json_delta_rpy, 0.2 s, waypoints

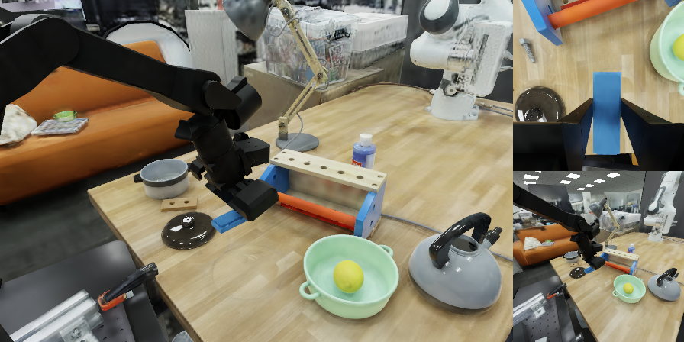R 418 37 121, 27 -4 -96, -18 -98 -1, 28. Camera 96 -318 471, 63 61 -49, 68 -74 -5

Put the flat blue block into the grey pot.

{"arm": {"position": {"x": 3.7, "y": 5.1, "z": -0.2}, "rotation": {"roll": 0.0, "pitch": -0.1, "yaw": 0.9}, "grip": 0.27}}
